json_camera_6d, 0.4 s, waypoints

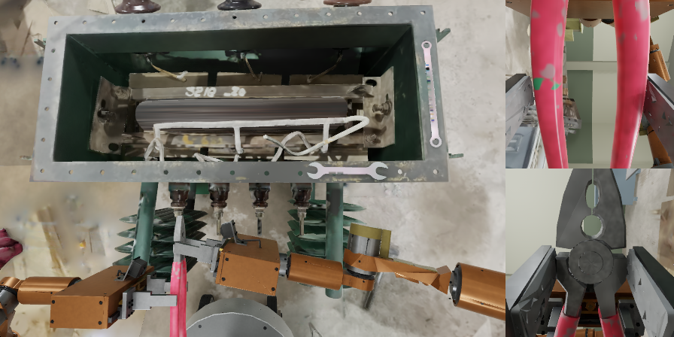R -109 128 455, -98 -17 7, 6 6 100, 31. L -128 205 451, 100 0 -5, -5 -8 -100, 49. Camera 1404, -5 -7 -100
{"right": {"position": [-0.109, 0.128, 0.455], "rotation": [0.175, -0.983, 0.053, 0.056, 0.064, 0.996], "gripper": 0.031}, "left": {"position": [-0.128, 0.205, 0.451], "rotation": [0.000, -0.997, 0.079, -0.051, -0.079, -0.996], "gripper": 0.049}}

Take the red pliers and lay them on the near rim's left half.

{"right": {"position": [-0.109, 0.128, 0.455], "rotation": [0.175, -0.983, 0.053, 0.057, 0.064, 0.996], "gripper": 0.000}, "left": {"position": [-0.128, 0.204, 0.451], "rotation": [0.000, -0.997, 0.080, -0.051, -0.080, -0.995], "gripper": 0.000}}
